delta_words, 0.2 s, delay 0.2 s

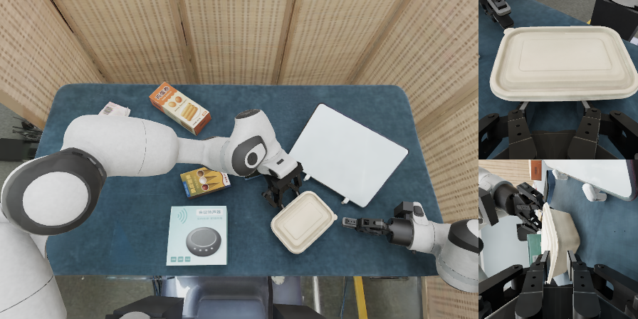R 338 780 105, -94 26 22, 26 96 -6, 22. L 168 802 173, 43 72 -55, -78 -1 -63, 53. Camera 839, 1 93 37, 100 -1 0

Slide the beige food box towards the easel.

R right 0 tipaway 0 open 1 L right 9 down 10 near 2 cw 2 tipright 1 open 1
